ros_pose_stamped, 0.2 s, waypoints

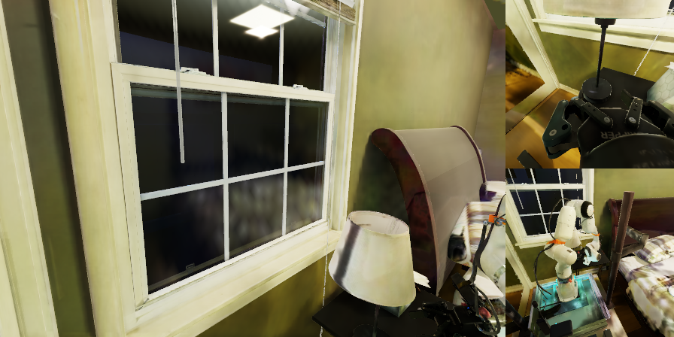R 363 -185 110, 80 42 -44, 46 -89 -1, 83. Camera 218 551 684, 74 -65 -20, -66 -75 1
pose: {position: {x: 0.3626, y: -0.1848, z: 0.1099}, orientation: {x: -0.825, y: -0.200, z: -0.513, w: 0.128}}
gripper: {position: 0.0830}

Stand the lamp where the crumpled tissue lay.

pose: {position: {x: 0.3629, y: -0.1863, z: 0.1078}, orientation: {x: -0.824, y: -0.199, z: -0.514, w: 0.127}}
gripper: {position: 0.0832}
